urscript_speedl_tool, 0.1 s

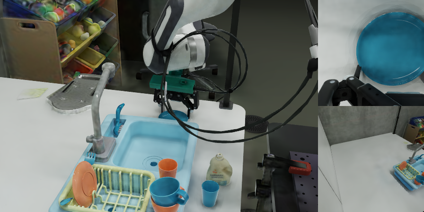R 57 641 1008, 0 100 0, -95 0 32, 88. Camera 640, 0 51 86, 100 0 0

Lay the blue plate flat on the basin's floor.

speedl(in_tool([0.000, 0.000, 0.000, 0.00, 0.00, 0.00]), a=5)
rq_move(0)
